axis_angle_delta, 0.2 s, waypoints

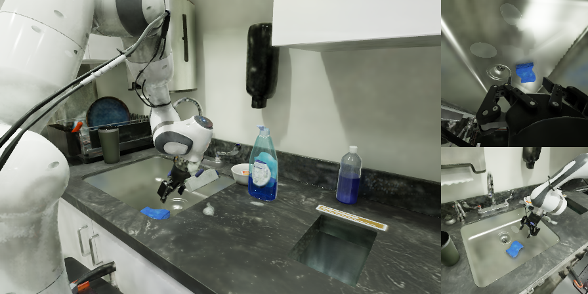R 517 198 -45, 0 48 -88, -100 5 2, 84. Camera -107 -454 405, 79 54 -28, 56 -83 -1

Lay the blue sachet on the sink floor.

position: -0.7 -0.3 0.6; rotation: -0.37 0.93 -0.07 1.2; gripper: 8.4
